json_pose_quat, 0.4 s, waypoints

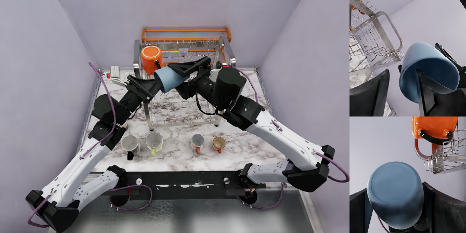R 278 36 459, 77 64 -3, 0 -5 -100, 71. L 266 87 431, 75 -61 26, -47 -20 86, 42. Camera -113 42 855, 49 -1 -87, -1 -100 0
{"right": {"position": [0.278, 0.036, 0.459], "rotation": [0.624, -0.655, 0.295, -0.306], "gripper": 0.071}, "left": {"position": [0.266, 0.087, 0.431], "rotation": [0.619, 0.594, 0.127, 0.499], "gripper": 0.042}}

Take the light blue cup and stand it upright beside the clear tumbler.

{"right": {"rotation": [0.625, -0.654, 0.296, -0.308], "gripper": 0.030}, "left": {"position": [0.266, 0.086, 0.428], "rotation": [0.617, 0.597, 0.128, 0.497], "gripper": 0.039}}
